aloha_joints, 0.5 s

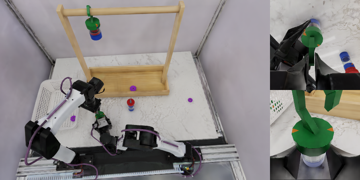R joints 78 142 69 75 62 -3, 244 167 40, 96 28 0, 28 -96 -1, 48. L joints -29 92 80 -79 -12 -94, 244 171 151, 9 19 -98, 90 -43 -1, 10. Camera -105 -36 965, 50 -2 -87, -6 -100 -1
[-0.514, 1.599, 1.398, -1.380, -0.214, -1.634, 0.11, 1.368, 2.473, 1.207, 1.314, 1.088, -0.055, 0.56]

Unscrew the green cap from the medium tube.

[-0.522, 1.618, 1.510, -1.478, -0.225, -1.644, 0.00, 1.368, 2.475, 1.198, 1.290, 1.086, -0.046, 0.06]
